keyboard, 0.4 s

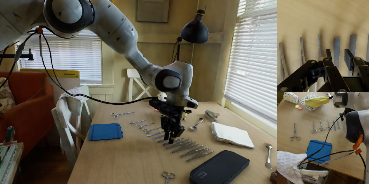R 150 409 687, -11 99 -6, -50 -1 86, 25. Camera 432, 1 27 96, 100 -3 0

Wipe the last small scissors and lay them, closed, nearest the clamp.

> a4 r25 s27 e13 l1 z6
